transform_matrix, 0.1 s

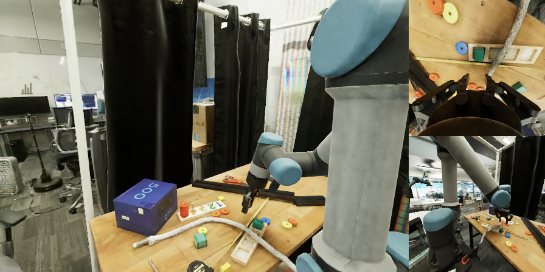R 438 -109 81, 25 6 -97, -23 97 0, 41. Camera 54 478 541, 70 -67 -25, -69 -72 -2
matrix: -0.941 -0.235 0.245 0.438 -0.226 0.972 0.063 -0.109 -0.253 0.004 -0.967 0.081; gripper: 0.041

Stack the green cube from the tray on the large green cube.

matrix: -0.946 -0.209 0.247 0.389 -0.201 0.978 0.056 -0.117 -0.253 0.004 -0.967 0.072
